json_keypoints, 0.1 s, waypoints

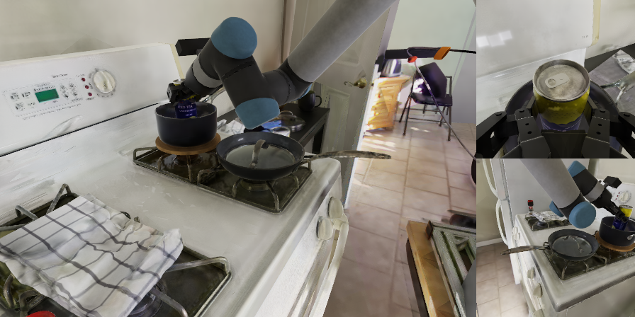R 757 -37 167, 75 -34 -57, -41 -91 0, 54. Camera 247 543 379, 46 -76 -45, -86 -52 0
{"arm": {"points": [667.2, 3.6, 236.1, 772.2, -3.1, 167.4, 741.6, -70.5, 167.1]}}

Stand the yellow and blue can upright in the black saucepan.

{"arm": {"points": [666.8, 4.2, 226.0, 778.0, 11.9, 157.3, 734.7, -83.7, 156.6]}}
